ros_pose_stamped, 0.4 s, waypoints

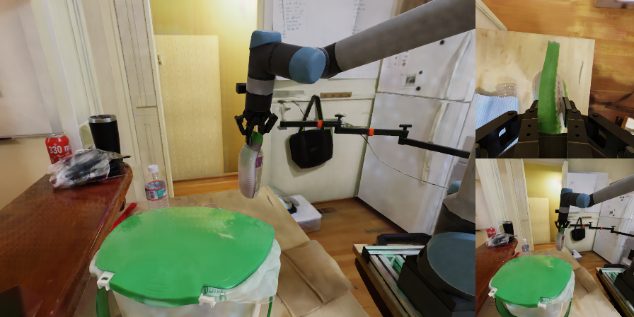R 424 -336 267, 6 -23 -97, -98 -21 -1, 23. Camera 536 385 476, -8 -93 -35, -100 9 -1
pose: {position: {x: 0.4237, y: -0.3363, z: 0.2670}, orientation: {x: 0.772, y: -0.625, z: 0.095, w: 0.071}}
gripper: {position: 0.0229}

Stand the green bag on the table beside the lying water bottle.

pose: {position: {x: 0.4100, y: -0.3437, z: 0.2005}, orientation: {x: 0.772, y: -0.625, z: 0.098, w: 0.067}}
gripper: {position: 0.0000}
